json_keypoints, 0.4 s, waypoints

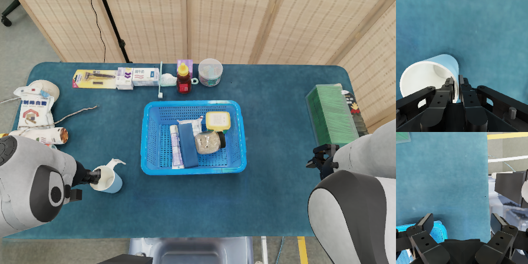R 333 -252 299, 0 0 -100, -100 -1 0, 85. L 317 346 97, 4 -11 -99, -25 96 -11, 5. Camera 215 15 826, 39 2 -92, 10 -99 2
{"right": {"points": [332.5, -252.2, 419.0, 385.1, -251.1, 299.0, 280.2, -252.2, 298.9]}, "left": {"points": [312.4, 359.1, 216.2, 313.8, 358.3, 95.5, 320.3, 333.8, 98.4]}}

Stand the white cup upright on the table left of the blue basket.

{"left": {"points": [313.9, 357.8, 204.6, 314.6, 354.5, 84.3, 319.6, 335.2, 86.5]}}
